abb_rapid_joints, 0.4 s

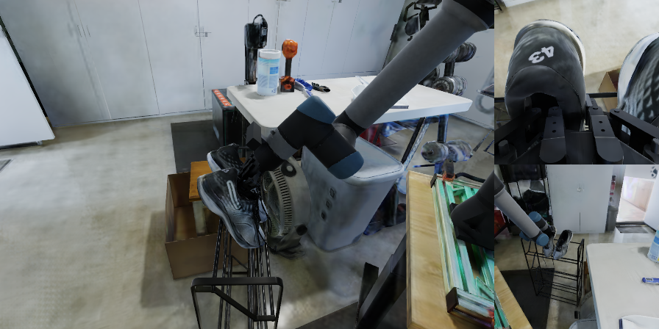R joints -176 -60 121 -189 -75 -19, 609 243 -19, 57 30 -77, 47 -89 0, 14. Camera 343 667 382, 40 -73 -56, -87 -50 2
MoveAbsJ [-175.7,-60.0,121.2,-188.8,-75.3,-18.5], vmax, fine, tool0;
g_MoveTo 14.4;

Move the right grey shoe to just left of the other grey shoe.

MoveAbsJ [-175.7,-58.8,121.0,-189.7,-75.3,-18.5], vmax, fine, tool0;
g_MoveTo 0.3;
